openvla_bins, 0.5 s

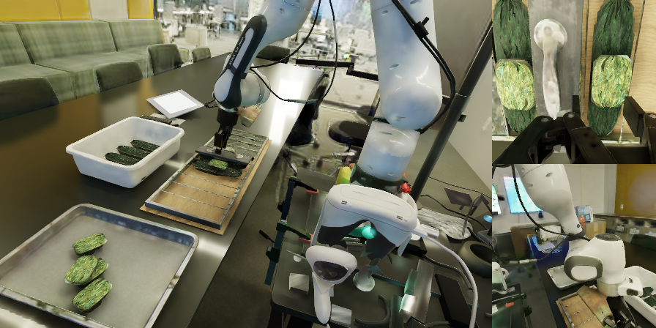R -95 -58 1040, -22 81 54, -28 48 -83, 48. Camera 586, 12 -86 -50

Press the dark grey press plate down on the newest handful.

133 119 154 122 136 118 137
